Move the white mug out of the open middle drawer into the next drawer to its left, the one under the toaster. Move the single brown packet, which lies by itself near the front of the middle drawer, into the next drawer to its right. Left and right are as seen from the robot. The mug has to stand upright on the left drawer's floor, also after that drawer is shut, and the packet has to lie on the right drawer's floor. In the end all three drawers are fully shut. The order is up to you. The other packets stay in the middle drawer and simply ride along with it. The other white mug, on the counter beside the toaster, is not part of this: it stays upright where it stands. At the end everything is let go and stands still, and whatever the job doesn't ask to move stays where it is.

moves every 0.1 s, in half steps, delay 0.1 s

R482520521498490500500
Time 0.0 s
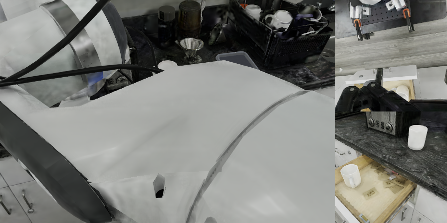C543 R474620341520598495403519489087e535554252

R464540540497478503500
R437574571497460503492
R418598594495448503493
R405616608496440501490
R398624613496436501500
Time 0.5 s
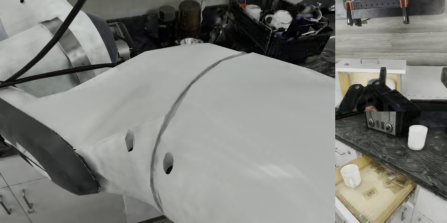C543 R464632352517599499407516468080e530550263

R394626612499434502490
R389624611500432502495
R385622610504430501491
R382620609507430502500
R380624607511430502492
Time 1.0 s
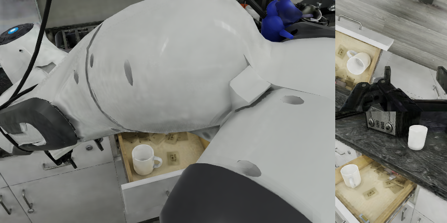C543 R448654369515599508425516436067e519545286

R380626607513430501500
R378630606516430498492
R375632604520430497500
R374636601524430496492
R372640599528432495495
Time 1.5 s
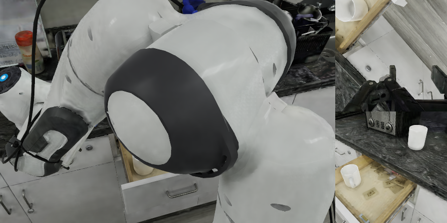C543 R430677387509596525461527412055e506550314

R373644597534434494492
R373646595539436491495
R374644592543438490492
R373640588546440487495
R391614576543452490495
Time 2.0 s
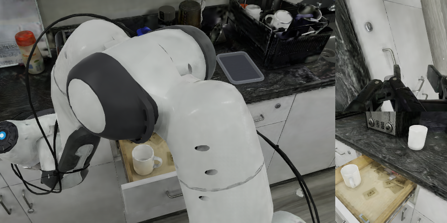C543 R411703401500587549504549413043e490567335

R406590564535462491500
R434550549524478496500
R457518541516490500500
R474496535511496502500
R482486529509498502500
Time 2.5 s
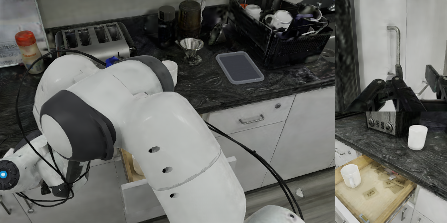C543 R399719407494579560523560423039e477583340

R489486523509500502500
R490490519506500501500
R493494514
R496498509
R497502505
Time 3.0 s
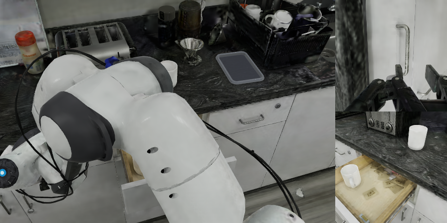C543 R398716410493578563523562425039e476583340

hold
hold
hold
hold
hold
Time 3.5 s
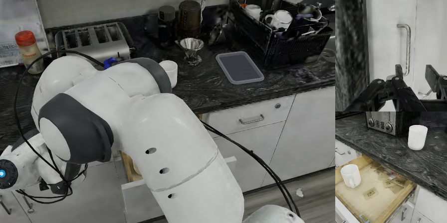C543 R397717410493577563523563425039e476584340

hold
R500522516500500500486
R500546533500500500486
R499566546500500500490
R494578551
R489578548
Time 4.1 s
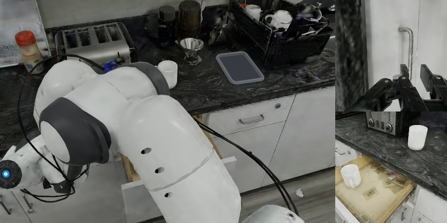C543 R398722414494577564523563426025e474588341

R484572545
R485548530497498505500
R485526516495496505500
R487512507495496505474
R490502502495496505474
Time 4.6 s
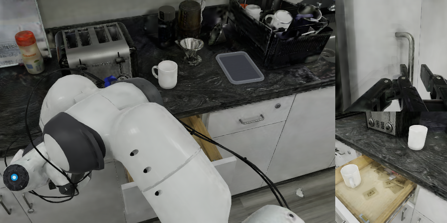C543 R398732421495576565523564427022e472598345

R492500500495496503478
R495502497495498503488
R495504495495498503491
R495504495495498503491
R503504470495498503491
R511504444495498503491
R524504404495498503491
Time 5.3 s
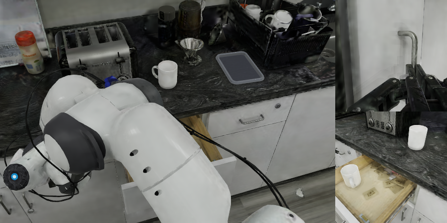C543 R397731421495575565523565427008e472598345

R535504366492498502491
R546504332492498500491
R553504312491498498491
R557504301491500498491
R556504299491498498491
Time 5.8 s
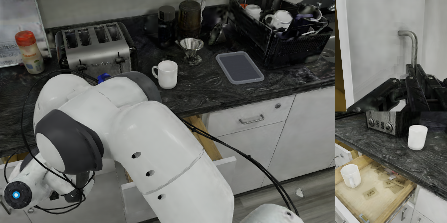C543 R402731405493575566522566428008e471591340

R553502310491498498491
R550502323491498498491
R535502366492498500517
R523502402492498500517
R515502435492498500517
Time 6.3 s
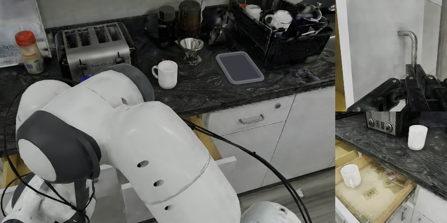C543 R408732382493576565522565427018e470583332

R514496464494498499507
R515492478
R515492478
R515492478
R516492480
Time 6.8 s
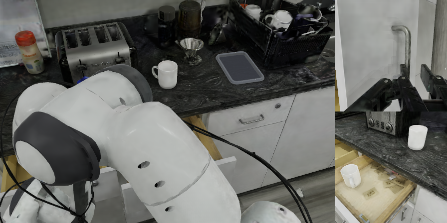C543 R408732380493576564522564427026e470582331

R513494485
R510498491
R508500498
R504502501
R503502503
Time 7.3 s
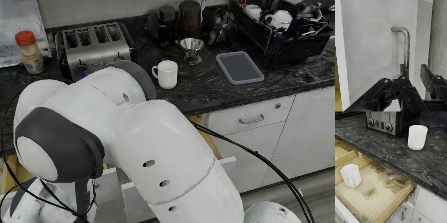C543 R410731377492577563523563426026e471580331

R503504503
R503504503
R503504503
R503504503
R503504503
R501504504
R500504502
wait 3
R502476483
R508450463500502500500
R542408471487512499500
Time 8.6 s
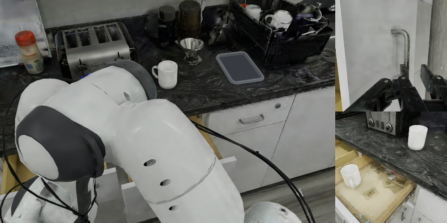C543 R411731377493578563523562425026e474577330

R572370483477522497500
R602344522468530495500
R622334555464534496500
R639356579464536503500
R647384590465538507500
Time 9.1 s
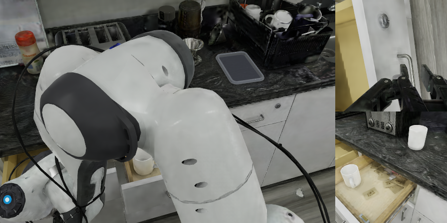C543 R427711380506589545505545411026e488564328

R645424598466540512505
R638452602469540516505
R627476609470542520506
R620490613470544522500
R613496619472546521500
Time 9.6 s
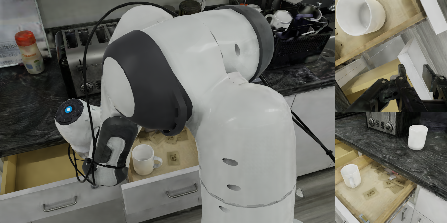C543 R457702402508597522472523407033e508557331

R606500624472546519500
R597512629471544517500
R591524628470542513500
R561538600476530510500
R537550575479520507500
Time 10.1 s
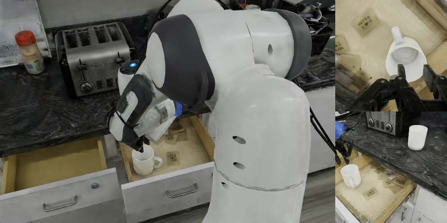C543 R480703421503600507444507417033e518559339

R502540543485508506500
R483524523491502504500
R475508514492498502500
R476496510494496501500
R480492509
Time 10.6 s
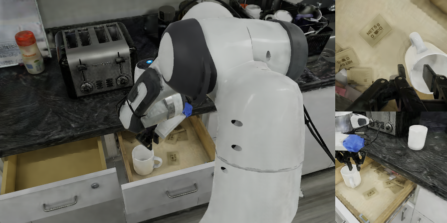C543 R485710428500600501438501422033e521566348

R482492509
R485494508
R491498506
R497502503
R498504500
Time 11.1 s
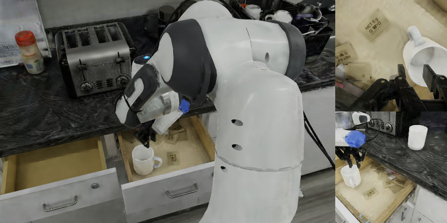C543 R483708429500600499439499421033e521566348

hold
hold
hold
hold
hold
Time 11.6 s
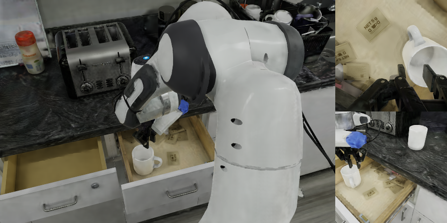C543 R482709429500600499439499421033e521567349

R504498501
R504498499
R504498499
R502518501
R501536506502504500500
R499552506
R496564507
R492566510
R493564512
R495542514504502501467
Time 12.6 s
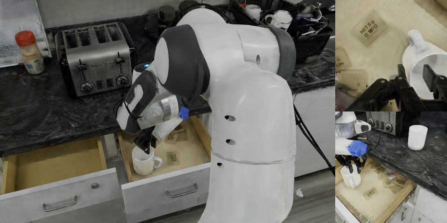C543 R483717428500600497439498421033e520570352

R496520515506502499467
R498506517506500499471
R497500515508500498481
R498502511506500499491
R500504508506500499493
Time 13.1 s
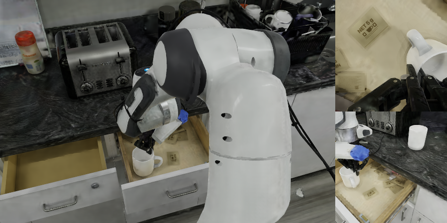C543 R482720428499600497438497421007e519573354

R500504508506500499493
R500504508506500499493
R499478515
R500454516
R499406515
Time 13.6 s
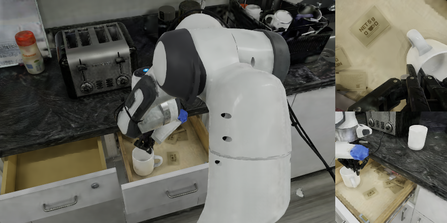C543 R482720429500600499439499421007e519572353

R500364510
R480334493498510500493
R457320475496518501493
R409362454496536501493
R368412439496550501493
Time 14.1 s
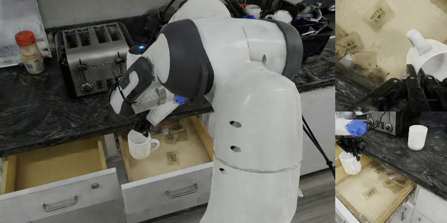C543 R477696433500600502433502426007e518565346

R341462430494560501493
R326492429492566502493
R328502437492568502493
R333504450492570502493
R353536464494564501493
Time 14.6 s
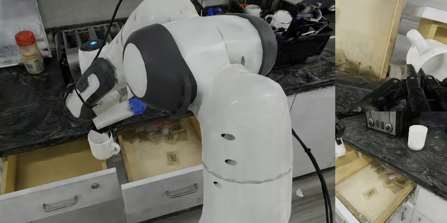C543 R445693421500600502409501458007e507564341

R370566472494558501493
R418602485494540499493
R456626498494524499493
R484612512496512501493
R497588521498506500493
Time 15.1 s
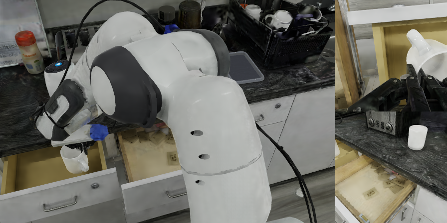C543 R429707415500600500402500480007e496572345

R497558521
R492538518
R489516513
R490504509
R491496506
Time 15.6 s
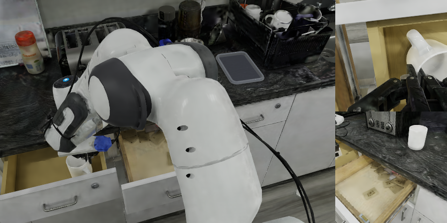C543 R429719416500600499402500482007e493580351

R493492506
R495494505
R495494505
R497494503
R499496502
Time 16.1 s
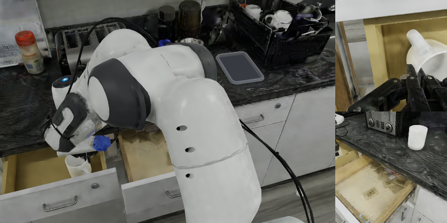C543 R428719417500600499402500482007e493580351

hold
hold
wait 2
R500498498500500500529
R500498498500500500529
R500498498500500500529
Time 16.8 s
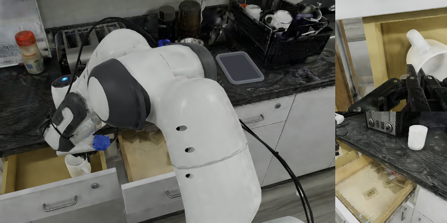C543 R428719417500600500402500482009e493580351

R501498498500500500524
R504468493500500500515
R505436488500500500505
R509398453502488493500
R515372410503478485500
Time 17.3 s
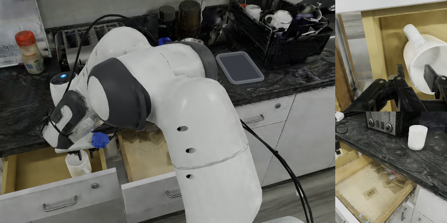C543 R427713419499600502402500481035e493576347

R522378353504462474500
R529394314505450468500
R525454298507450468495
R521506299506456472495
R509576333506474482495
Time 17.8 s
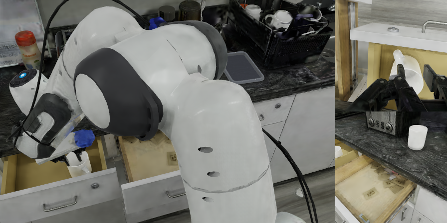C543 R424697392514599509412517456030e492564333

R497626369504488491500
R482658401504498501500
R470678421503502505500
R464668453501502506500
R459652477499502506500
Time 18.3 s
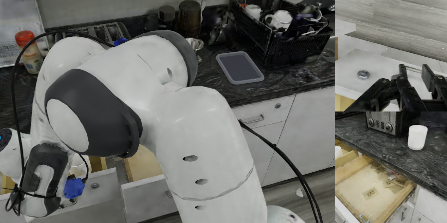C543 R422717372517598514414522453029e484568330

R456604531500504508500
R454566573502504510500
R451538611506510523500
R447524630508514539500
R500500500500500500500
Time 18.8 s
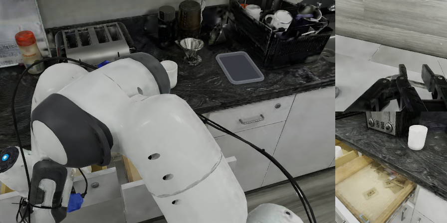C543 R416732377514598515412519457029e476579335

R500500500
R503500505
R505502505
R504502501
R503502497
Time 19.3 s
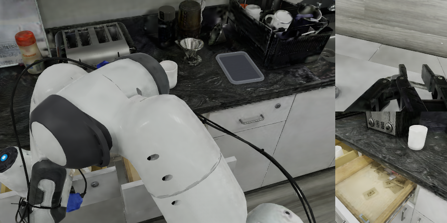C543 R416732377514598516412519457029e475580335

R503502497
R503502497
R501512506
R498520517
R491520537501504512500
R481520556503506520500
R469520586504510532500
R463518610506514540500
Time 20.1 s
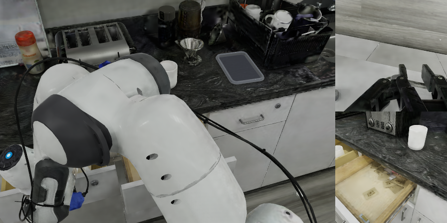C543 R415733380509598516410515459029e476581337

R457516630507514546500
R452514641508514550500
R449514646508514550500
R449516646506514550500
R452516633504510542500
